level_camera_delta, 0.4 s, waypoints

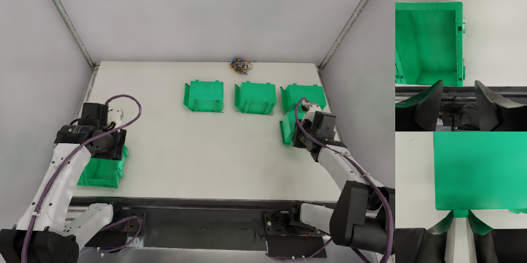R 377 784 414, 6 72 70, 100 -2 -7, 16. L -289 714 314, -4 93 38, 99 7 -8, 46. Camera 851, -1 87 49, 100 1 0

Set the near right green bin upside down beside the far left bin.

R496513505505495501484 L493501498499497503499
